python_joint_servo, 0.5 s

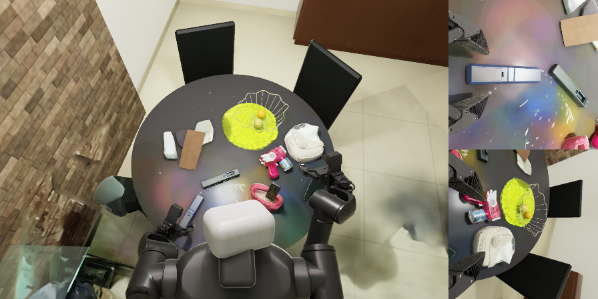R joints -4 -8 -18 -135 38 70 67, 483 -355 264, 80 17 -58, 24 -97 4, 92. L joints 36 15 -2 -142 -22 65 -38, 263 217 52, 45 -26 -85, -49 -87 0, 74. Camera -19 25 1364, 45 0 -89, -1 -100 0
right.servo_j([-0.064, -0.141, -0.312, -2.349, 0.657, 1.227, 1.177])
right.gripper.move(0.092)
left.servo_j([0.625, 0.257, -0.031, -2.487, -0.381, 1.140, -0.657])
left.gripper.move(0.074)

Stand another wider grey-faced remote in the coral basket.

left.servo_j([0.604, 0.271, -0.043, -2.393, -0.289, 1.073, -0.554])
left.gripper.move(0.068)
